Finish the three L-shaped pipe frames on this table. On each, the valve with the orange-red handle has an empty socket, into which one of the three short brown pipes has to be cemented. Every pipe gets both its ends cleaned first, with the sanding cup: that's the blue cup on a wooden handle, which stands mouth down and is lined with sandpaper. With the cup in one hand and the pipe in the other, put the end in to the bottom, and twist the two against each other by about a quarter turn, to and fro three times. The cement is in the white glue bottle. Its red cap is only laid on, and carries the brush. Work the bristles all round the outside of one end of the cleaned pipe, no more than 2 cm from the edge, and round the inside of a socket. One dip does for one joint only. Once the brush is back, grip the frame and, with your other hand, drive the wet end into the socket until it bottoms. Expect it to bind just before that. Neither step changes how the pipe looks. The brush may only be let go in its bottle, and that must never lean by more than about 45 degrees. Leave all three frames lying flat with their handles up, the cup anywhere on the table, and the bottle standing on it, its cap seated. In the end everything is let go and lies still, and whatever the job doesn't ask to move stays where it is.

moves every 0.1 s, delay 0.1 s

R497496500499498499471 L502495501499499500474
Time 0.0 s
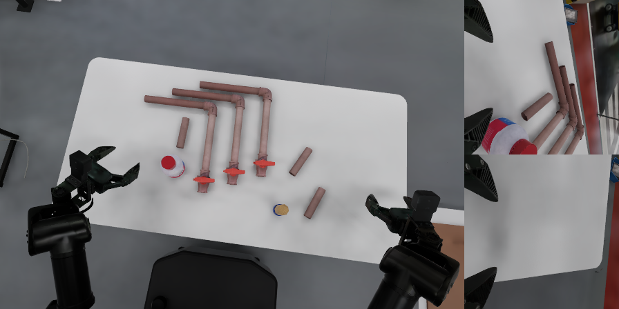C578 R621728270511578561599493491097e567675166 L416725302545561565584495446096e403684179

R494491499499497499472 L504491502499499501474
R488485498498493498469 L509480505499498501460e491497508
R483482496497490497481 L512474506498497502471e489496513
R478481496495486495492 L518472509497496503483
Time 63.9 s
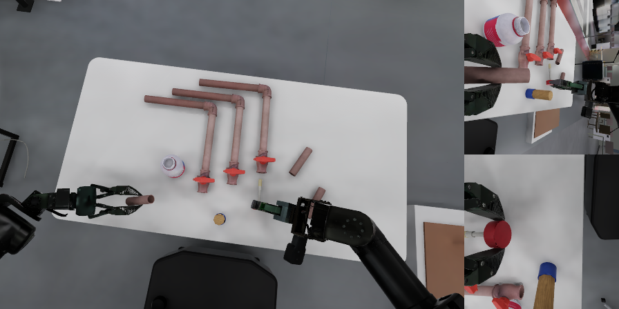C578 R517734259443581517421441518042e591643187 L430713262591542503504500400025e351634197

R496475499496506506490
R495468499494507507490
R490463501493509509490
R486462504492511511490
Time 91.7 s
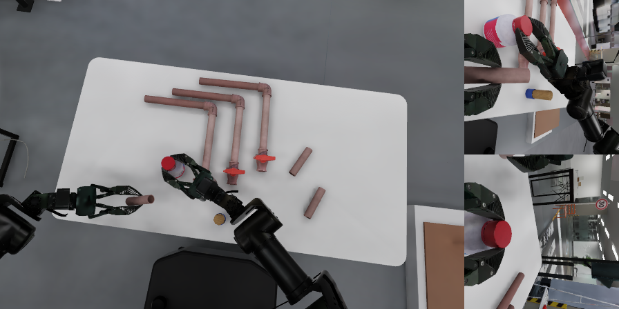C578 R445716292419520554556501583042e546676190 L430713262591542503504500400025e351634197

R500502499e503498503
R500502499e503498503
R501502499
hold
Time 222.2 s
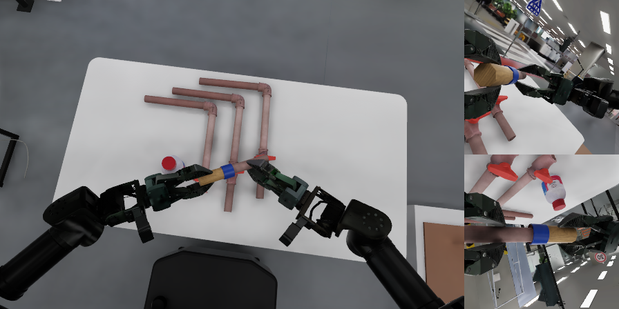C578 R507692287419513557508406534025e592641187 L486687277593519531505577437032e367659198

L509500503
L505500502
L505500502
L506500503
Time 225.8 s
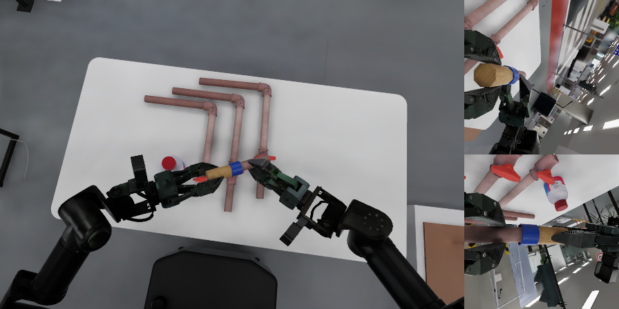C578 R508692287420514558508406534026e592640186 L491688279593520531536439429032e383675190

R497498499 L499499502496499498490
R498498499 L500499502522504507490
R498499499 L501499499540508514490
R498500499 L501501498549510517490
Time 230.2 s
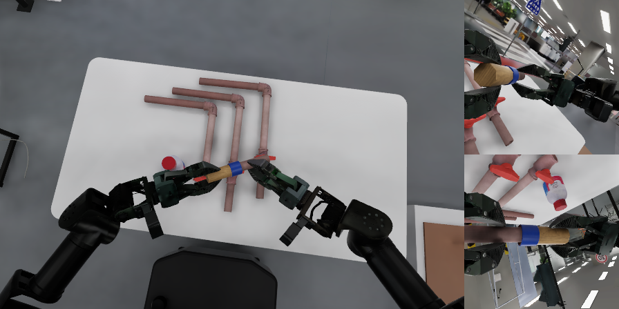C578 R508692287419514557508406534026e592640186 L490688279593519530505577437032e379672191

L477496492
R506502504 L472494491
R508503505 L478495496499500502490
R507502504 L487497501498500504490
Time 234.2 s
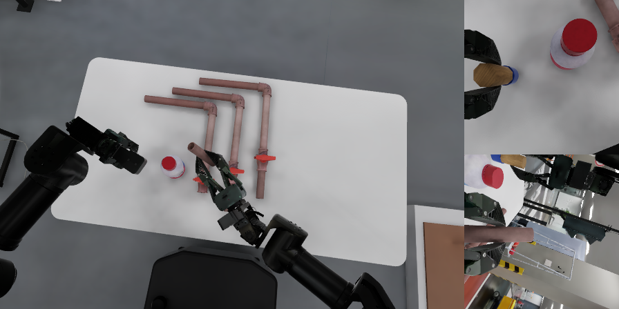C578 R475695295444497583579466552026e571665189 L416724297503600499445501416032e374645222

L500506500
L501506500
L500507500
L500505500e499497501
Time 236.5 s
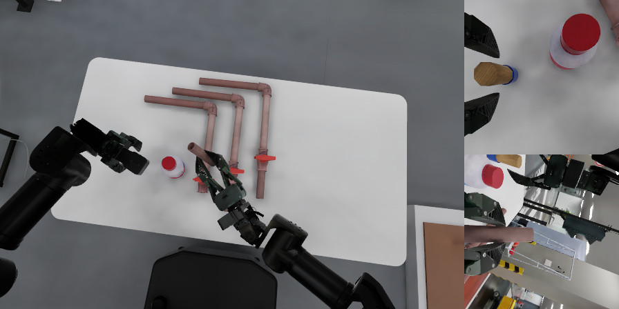C578 R475695295444497583579466552026e571665189 L416725296503600499446501416058e374645223

L506472496501493493500
L508472496502491490500
L510475496503489488500
L509484494503488487500
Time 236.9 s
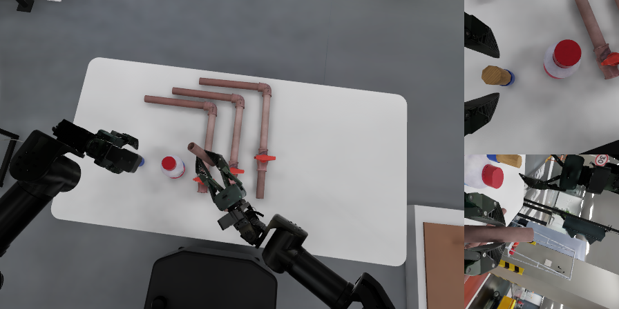C578 R475695295444497583579466552026e571665189 L419715295514599502457508410058e368642219

L511490494503488486500
L510494493503487486505
L509494494503487486505
L509494493503487486505
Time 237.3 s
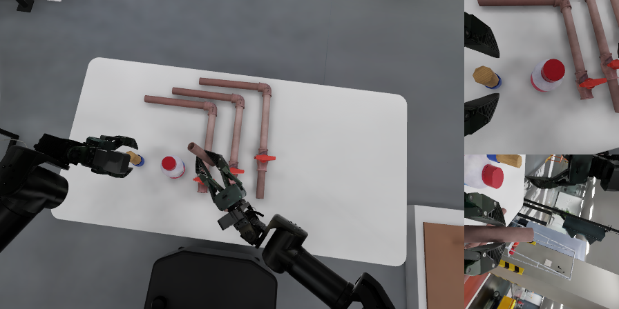C578 R475695295444497583579466552026e571665189 L424711293533594511477520405060e362642211

L509494493502487487500
L509494492502488487500
L510494493503488486500
L509495493503487486500
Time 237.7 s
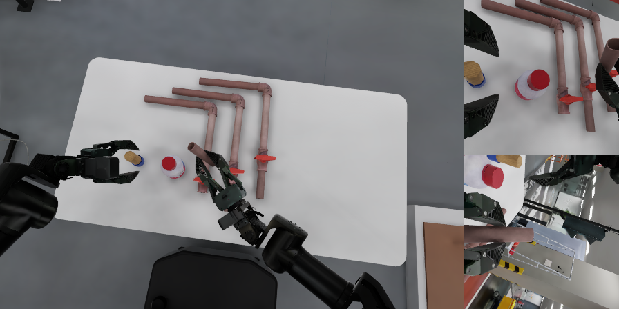C578 R475695295444497583579466552026e571665189 L428708291548584523500526403063e356640202

L508496493502487487500
L508495492502487487505
L509495493502487486505
L509496492502488486500e494501478
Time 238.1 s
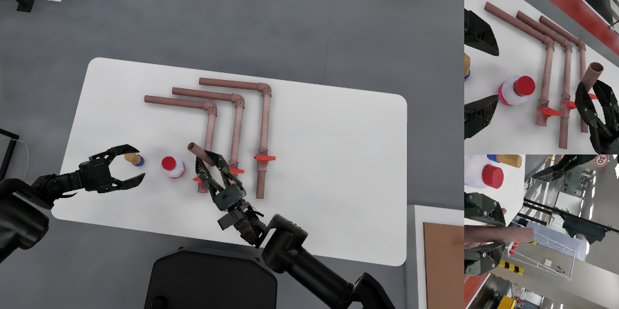C578 R475695295444497583579466552026e571665189 L432705290559572537525528407065e352638194

L509498492502488487500e496504478
L509500492502487486500
L509503492502487486500
L508507492502487486500
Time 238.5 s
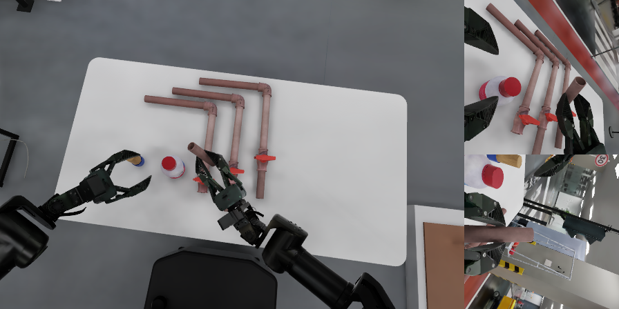C578 R475695295444497583579466552026e571665189 L436704288563558551546524415067e350639186

L509508493502487486500
L509510493502487486500
L509510494502487485500
L504508495501492491500
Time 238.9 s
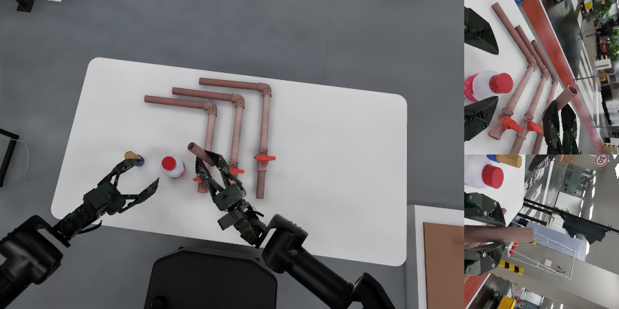C578 R475695295444497583579466552026e571665189 L440706286563542565566516426067e353647176

L503508496501493493500
L503504499502492492500
L505509495501492491500
L504507496501492492500
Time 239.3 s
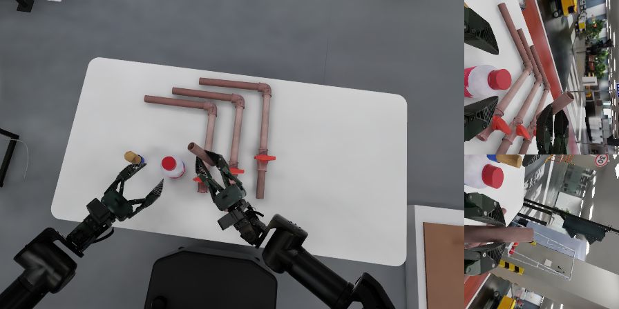C578 R475695295444497583579466552026e571665189 L442708285560533573575509434067e358655170

L504507497501492492500
L503506497501494494500
L502505498501496495500
L501503499501496496500e512511490
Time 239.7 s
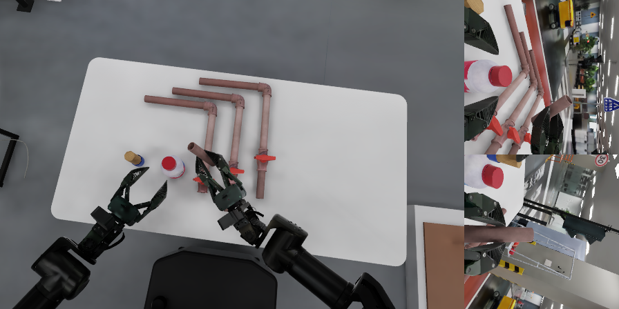C578 R475695295444497583579466552026e571665189 L443710284556526579581502442067e363661164

L501503499500497498500e509508492
hold
hold
hold
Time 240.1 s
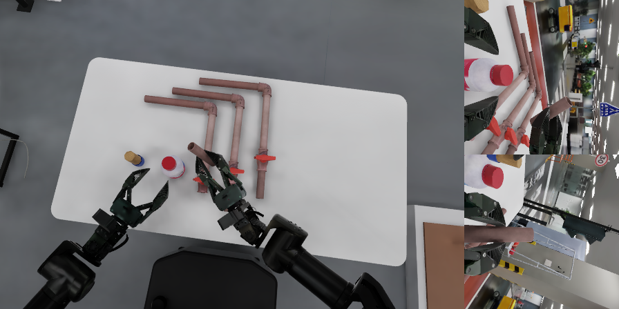C578 R475695295444497583579466552026e571665189 L444711283554524581583500444067e366664162

hold
L503503504
L505506508
L508509513
L510508514
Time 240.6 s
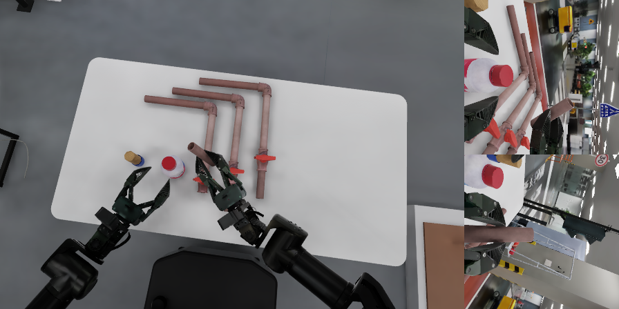C578 R475695295444497583579466552026e571665189 L445712285554524581583500445067e368665163

L510507513
L506504509
L505503507500501500495
L505503507500501500495
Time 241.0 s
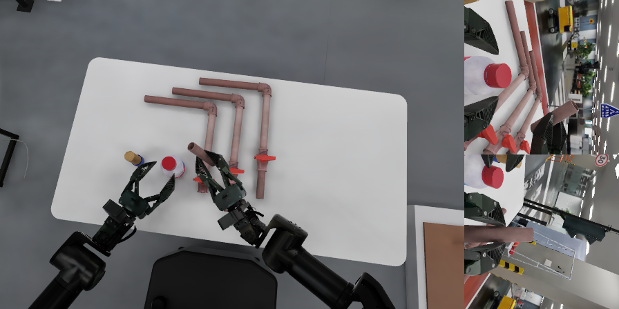C578 R475695295444497583579466552026e571665189 L448715289554524581583500445067e372669167

L505503507
L505503506
L504502505
L504501505
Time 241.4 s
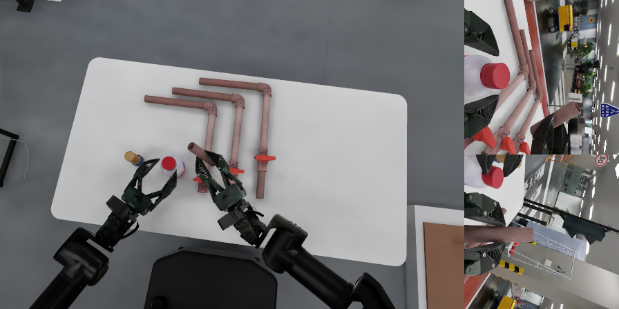C578 R475695295444497583579466552026e571665189 L449716292554524581583500444063e373671169

L504501506
L504501504500500500460
L502500501500500500460
L501500500500500500460
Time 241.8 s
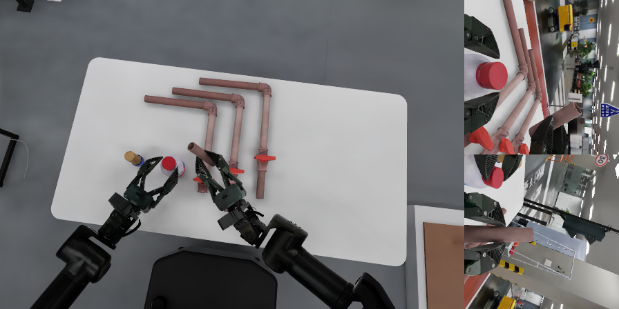C578 R475695295444497583579466552026e571665189 L450716293554524581583500444049e374671170

L500500500500500500460
L500500500500500500460
L500500500500500500460
hold
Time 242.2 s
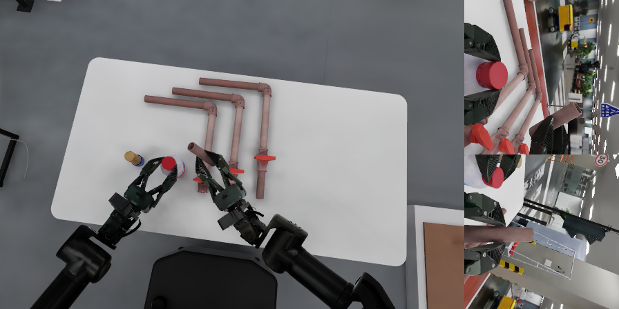C578 R475695295444497583579466552026e571665189 L450716293554524581583500444042e374671170

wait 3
L500494500
L500488500
L500475501
L499466501
L500454501501500499490
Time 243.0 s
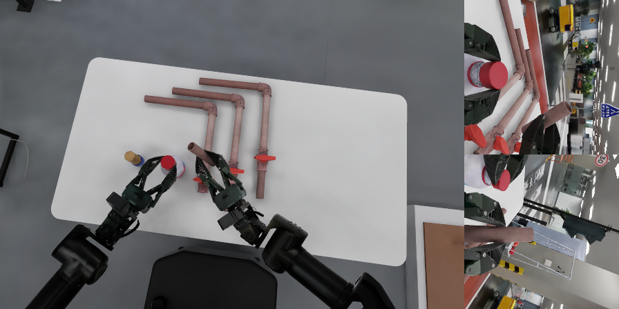C578 R475695295444497583579466552026e571665189 L451710293554525581583500445042e372669170

L500449500500500498490
L500448501498500495490
L500449502497499493490e495496500
L501456504495498491490e503503500
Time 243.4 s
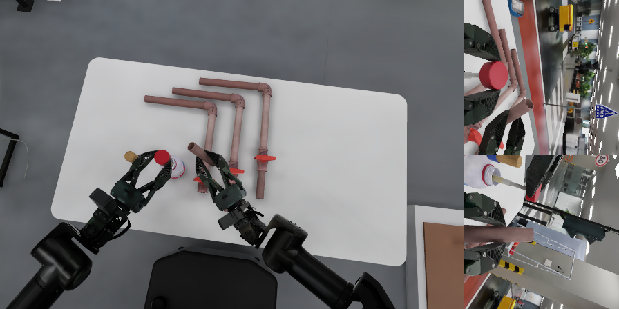C578 R475695295444497583579466552026e571665189 L451691293555524580583494445042e366665171

L502460506494497488490
L502465510493497486490
L503468512493497485490
L504472513493496485490
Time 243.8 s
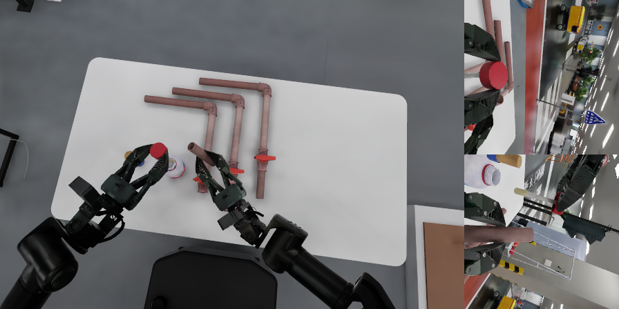C578 R475695295444497583579466552026e571665189 L452678295556524579582473450042e369667172

L504473513493496485490
L504476512493497486490
L503478512493497487490
L504484509494497489490
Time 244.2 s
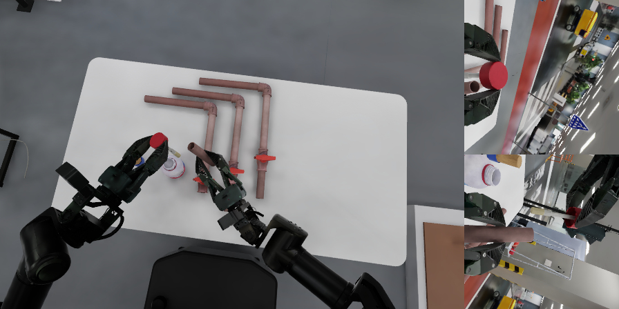C578 R475695295444497583579466552026e571665189 L454669299557521579577451458042e374671177

L504489507496498492490
L504496503498499495490
L503500502e508506500
L502501501
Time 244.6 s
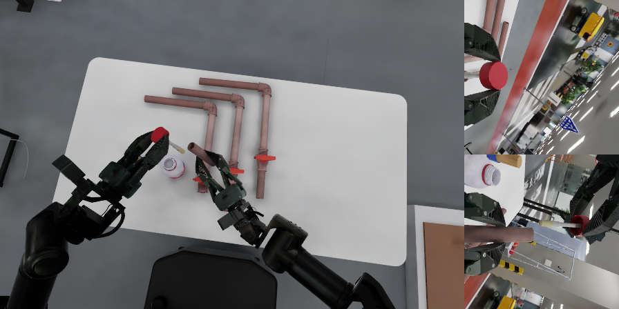C578 R475695295444497583579466552026e571665189 L456665301557520580573442463042e377673179

hold
L499498501
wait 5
L503505498
L506509497
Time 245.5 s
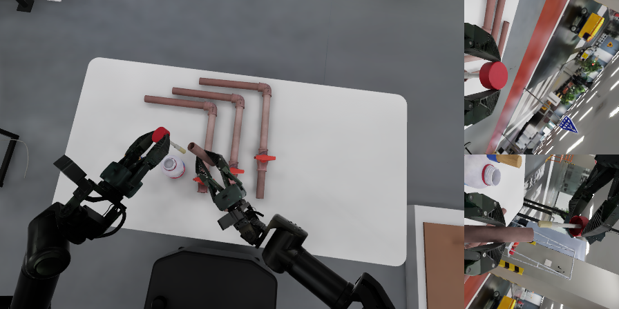C578 R475695295444497583579466552026e571665189 L456665301557519580572442463042e379674179

L507513496
L506514498
L505511503
L505508507
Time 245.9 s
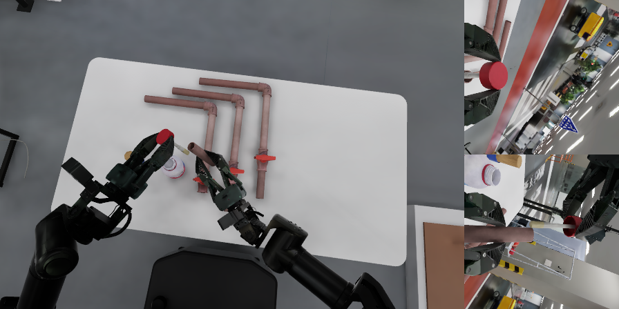C578 R475695295444497583579466552026e571665189 L458669301557519580572442463042e380675178

L500504506
R498500499 L494505504
R497499498 L496503506
R498500499 L501502508
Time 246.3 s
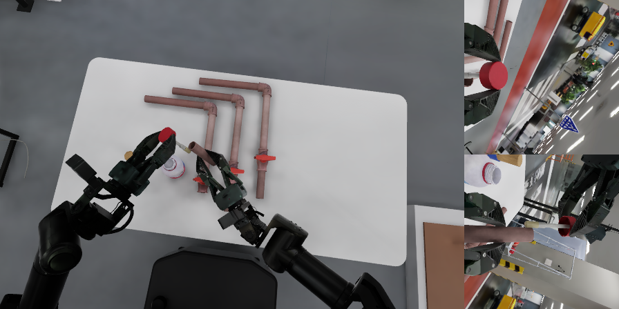C578 R475695296444497583579466551026e571665189 L458671303557520580572442462042e381675179

L502502508
L499503507
L503500506
L507497505
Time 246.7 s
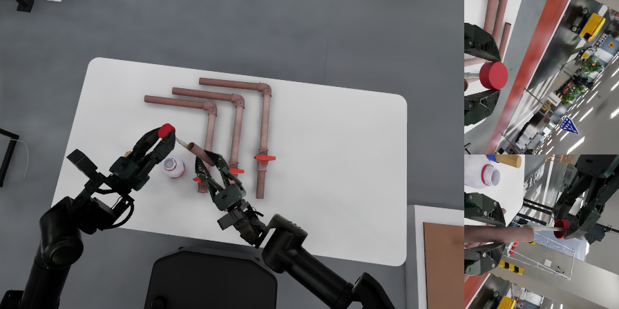C578 R475695295444497583579467552026e571665189 L458672306557520580572442463042e382676181

L507498506
L506500507
L507498503
L508496499
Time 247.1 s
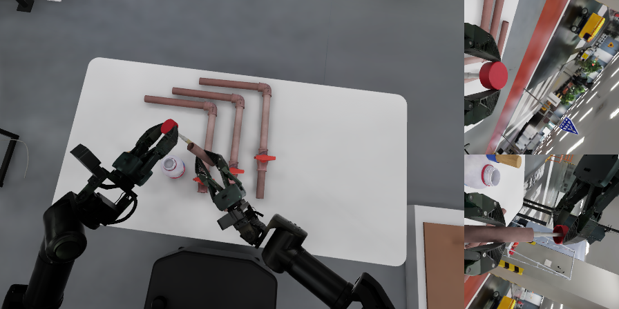C578 R475695295444497583579467552026e570665189 L460672309557520580572442463042e383676184

L508496501
L510496504
L509496499
L505496494
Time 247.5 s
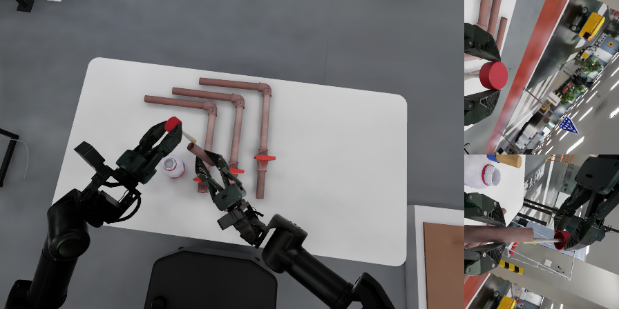C578 R475695295444497583579466552026e570665189 L463670310557519580572442463042e385676186

L506495495
L509496497
L508496494
L502497491
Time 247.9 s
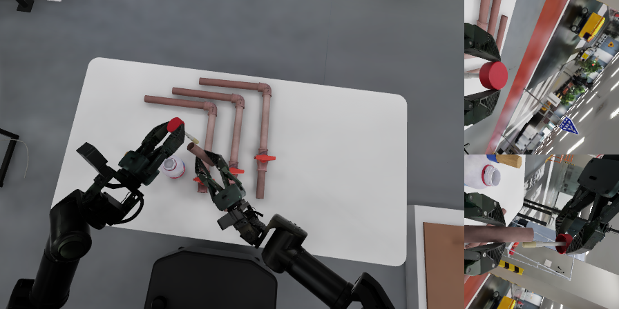C578 R475695295444497583579466552026e570665189 L465669308557520580572442463042e386677186

L502497491
L504497493e505503496
L501499493e503503494
L495501493
